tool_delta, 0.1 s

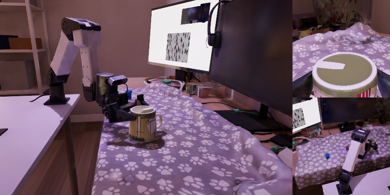R -13 212 572, 77 9 -63, -63 0 -78, 79. Camera 295, 0 27 96, 100 0 0

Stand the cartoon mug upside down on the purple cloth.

R501501500500501500485
